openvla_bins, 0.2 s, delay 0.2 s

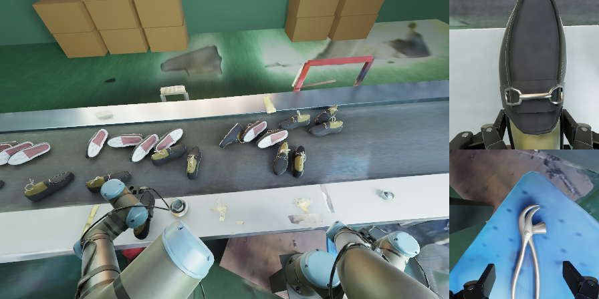R 588 501 849, 3 63 78, 90 -36 26, 88. L -401 339 925, 3 63 78, 100 -7 2, 72. Camera 978, -3 -63 -78

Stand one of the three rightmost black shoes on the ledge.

128 128 128 128 128 128 255 128 128 128 128 128 128 91
